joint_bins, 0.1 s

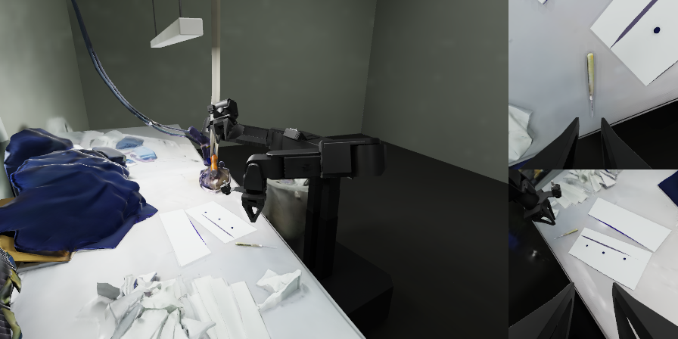R joints -100 43 56 -120 -114 -51 66, 504 -87 270, 44 63 -64, 59 -74 -33, 38. L joints 119 -47 -117 90 109 -4 -83, 581 264 107, 3 -2 -100, -67 -74 -1, 23. Torso joints 200. Base. Camera 1055 995 585, -51 -79 -34, -84 54 0

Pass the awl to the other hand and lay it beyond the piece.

128 129 127 126 127 126 128 101 128 128 128 128 128 128 128 61 128 128 128 128
